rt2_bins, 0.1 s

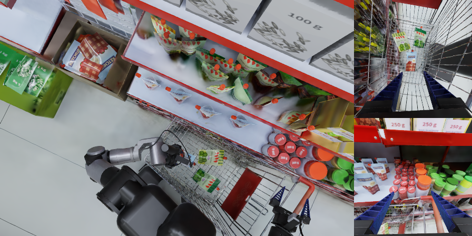R 437 -313 248, 93 26 -27, 28 -96 3, 103. L 193 117 -93, 13 -42 -90, -94 -34 2, 59. Camera 259 197 1534, 5 5 -100, 70 -71 0

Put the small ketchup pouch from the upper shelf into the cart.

0 128 128 128 128 128 128 0 126 131 142 128 128 128 108
